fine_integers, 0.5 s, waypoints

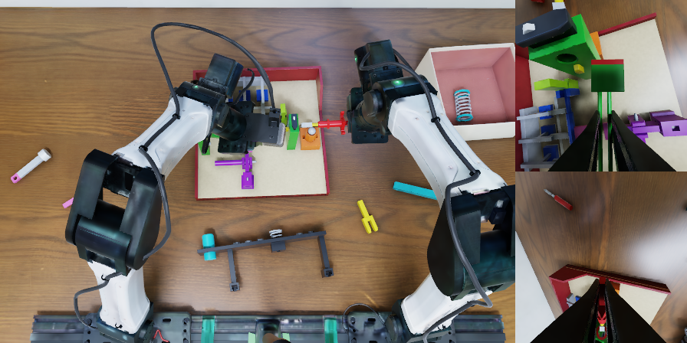R 399 -179 109, 29 1 -96, -96 -5 -29, 8. L 379 23 69, 9 -51 -86, -98 13 -18, 16. Camera 24 27 900, 32 0 -95, 0 -100 0
39925,-17910,10869,-21150,20124,-3036,757,37902,2280,6883,17892,-21444,6741,1559

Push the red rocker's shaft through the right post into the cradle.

39922,-17912,10868,-21156,20128,-3020,0,38501,1788,6868,18643,-20970,6869,0
